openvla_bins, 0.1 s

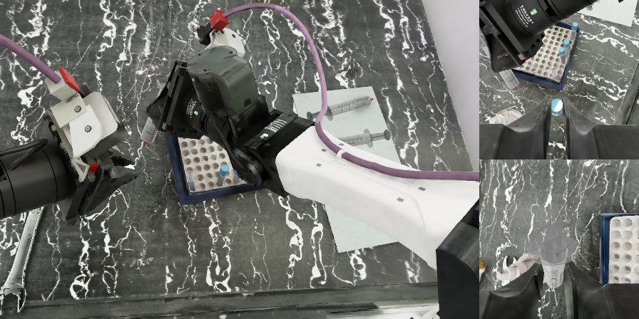R -120 -79 650, -60 -42 68, 73 6 68, 21. L -130 9 499, 73 -25 64, 52 81 -27, 14. Camera 703, 14 -40 -90

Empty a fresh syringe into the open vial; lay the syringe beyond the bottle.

113 119 133 105 121 135 0 128 127 128 128 128 128 0
